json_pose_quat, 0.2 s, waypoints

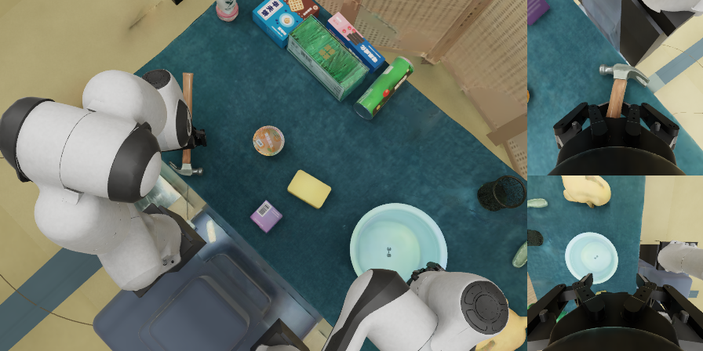R 331 -256 317, -2 1 -100, -100 0 2, 85. L 245 378 28, -11 -20 -97, -78 63 -4, 0. Camera 174 -7 1238, 14 14 -98, 71 -71 0
{"right": {"position": [0.331, -0.256, 0.317], "rotation": [0.004, 0.707, -0.708, -0.009], "gripper": 0.085}, "left": {"position": [0.245, 0.378, 0.028], "rotation": [0.095, 0.427, -0.897, 0.066], "gripper": 0.000}}

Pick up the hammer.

{"left": {"position": [0.251, 0.389, 0.020], "rotation": [0.091, 0.421, -0.901, 0.048]}}
